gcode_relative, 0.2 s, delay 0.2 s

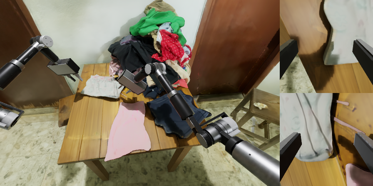R 730 102 69, 33 50 -80, -20 -79 -58, 52. L 799 407 94, 16 -29 -94, -21 -94 26, 53. Base. Head 0 47. Camera 143 0 672, 68 0 -73, 0 -100 0

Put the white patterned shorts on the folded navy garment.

T1 G91 G1 X8.3 Y8.0 Z-12.9 A0.2 B-0.2 C0.4 S52.2
T2 G91 G1 X-0.8 Y-7.5 Z-20.4 A0.0 B0.0 C0.6 S53.1
